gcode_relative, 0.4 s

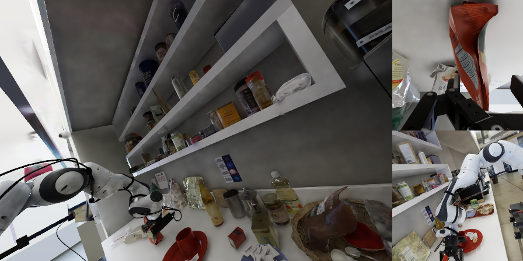R 548 489 111, -9 78 -62, -99 -10 1, 66. Camera 356 -545 483, 67 73 10, 69 -58 -43

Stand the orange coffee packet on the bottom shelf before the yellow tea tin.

G91 G1 X-0.1 Y0.3 Z-0.5 A0.0 B0.0 C-0.1 S6.0
